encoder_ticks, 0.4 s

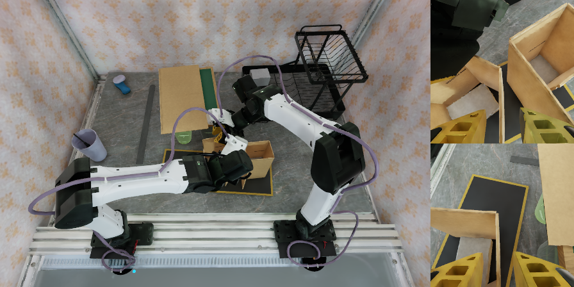R joints 28 102 82 -53 -43 -64, 283 -16 174, -13 71 -69, 98 18 0, 27. L joints -71 93 69 -31 -30 -33, 192 -64 173, 62 -35 -70, -50 -86 -1, 30. Camera -131 -2 854, 49 -1 -87, -2 -100 0
2371,3204,2986,1450,1564,1318,27,1236,3101,2838,1695,1707,1671,30

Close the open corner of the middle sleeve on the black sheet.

2371,3204,2986,1449,1565,1318,0,1239,3100,2838,1691,1712,1670,0
